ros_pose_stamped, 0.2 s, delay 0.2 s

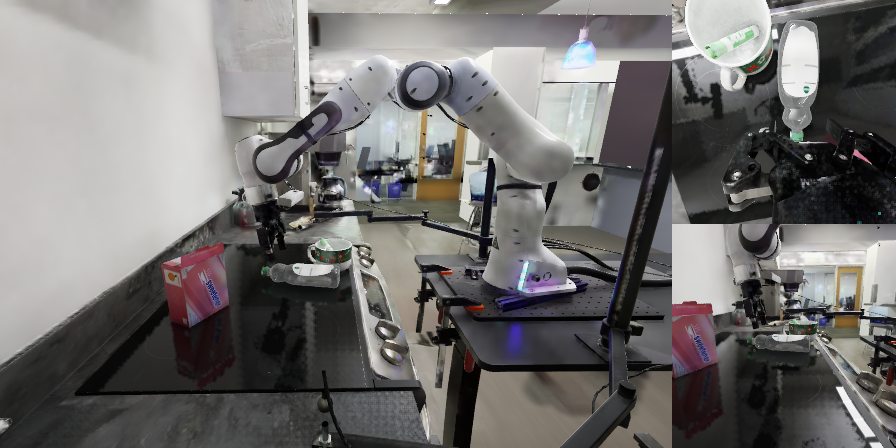R 654 -97 85, -21 4 -98, 17 99 0, 89. Camera 490 814 433, -1 -96 -27, -100 1 0
pose: {position: {x: 0.6538, y: -0.0972, z: 0.0847}, orientation: {x: -0.085, y: -0.990, z: -0.010, w: 0.107}}
gripper: {position: 0.0886}

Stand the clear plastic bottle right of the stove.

pose: {position: {x: 0.6390, y: -0.0934, z: 0.0408}, orientation: {x: -0.086, y: -0.991, z: -0.011, w: 0.106}}
